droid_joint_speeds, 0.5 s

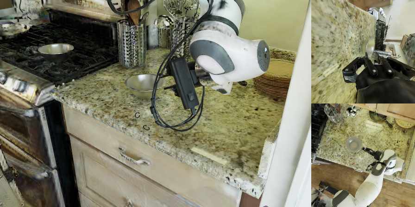R joints -26 45 7 -90 51 99 -47, 626 -9 85, -3 87 -49, -1 49 87, 33. Camera 57 -601 473, 58 65 -49, 75 -66 0

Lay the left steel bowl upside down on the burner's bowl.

[-0.01, 0.12, 0.07, 0.02, 0.04, 0.02, -0.04, 0.63]
